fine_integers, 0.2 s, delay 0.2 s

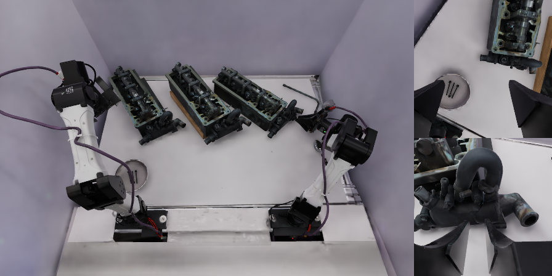R 437 -397 73, 72 70 -5, 67 -71 -21, 22. L 317 404 311, 55 26 -80, 63 -75 19, 86. Camera -169 40 963, 49 0 -87, -1 -100 -1
43718,-39694,7334,-18229,-5228,-15958,2184,31744,40383,31068,-27341,-10868,-9901,8629

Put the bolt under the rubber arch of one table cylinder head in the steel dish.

44364,-39349,7870,-18020,-5748,-16054,2160,31754,40401,31079,-27340,-10869,-9901,8629
